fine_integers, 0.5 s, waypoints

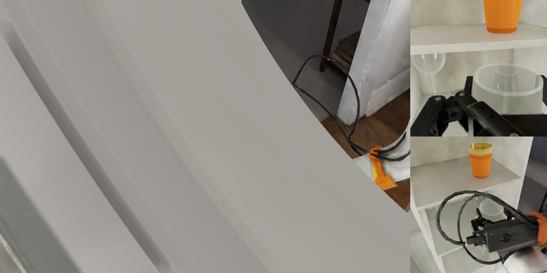R 519 164 207, 92 -39 -4, -39 -92 -1, 75. Camera 76 670 931, 39 -50 -77, -78 -62 0
51895,16363,20730,20475,-4355,19670,7467

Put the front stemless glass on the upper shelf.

54669,24385,34358,21678,-2317,20593,3517
